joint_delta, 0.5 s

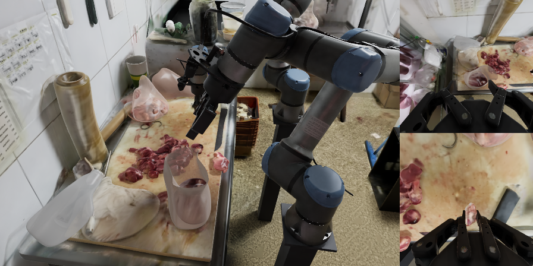R joints -57 -98 -123 -49 90 34, 451 -197 84, 0 -1 -100, -4 -100 1, 28. L joints -46 -53 -110 -84 71 41, 375 386 442, 49 0 -87, -2 -100 -2, 88. Camera 275 928 861, 12 -77 -62, -99 -15 0

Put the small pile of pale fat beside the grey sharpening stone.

R469500492507500212472
